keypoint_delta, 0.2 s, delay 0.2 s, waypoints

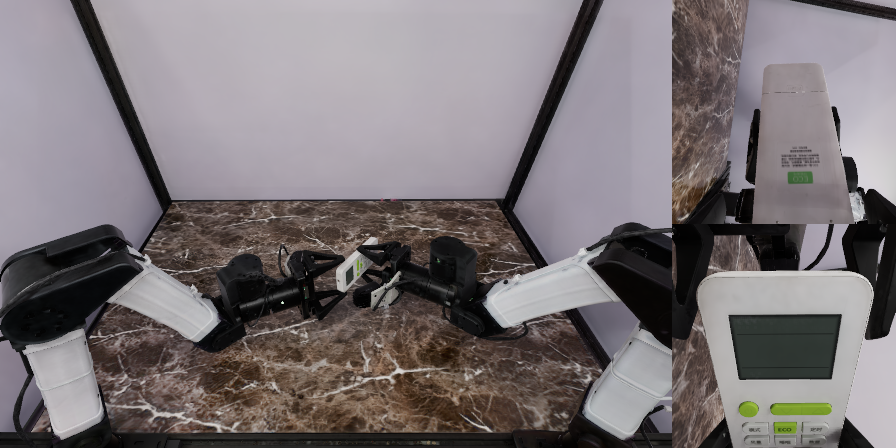R 55 506 477, -81 15 57, -6 -98 18, 55. L 5 504 433, 92 2 38, -6 -98 18, 82. Camera 678, 0 65 76, 100 0 0

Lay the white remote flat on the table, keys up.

R500492498532547483508583500 L406480462499494501501505497
